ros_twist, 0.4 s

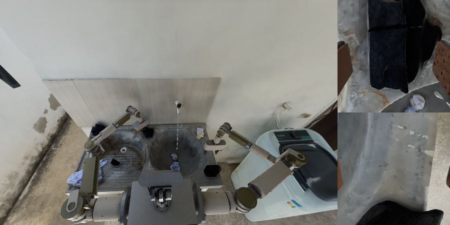R 394 -402 99, 0 0 -100, -2 -100 0, 84. L 665 166 94, 23 -7 -97, 53 -83 18, 64. Camera -111 -14 1163, 68 -4 -74, -5 -100 1

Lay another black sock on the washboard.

right_twist: {linear: {x: 0.000, y: 0.000, z: 0.000}, angular: {x: 0.00, y: 0.00, z: 0.00}}
right_gripper: {position: 0.084}
left_twist: {linear: {x: -0.014, y: -0.017, z: -0.098}, angular: {x: -0.09, y: -0.02, z: -0.03}}
left_gripper: {position: 0.062}
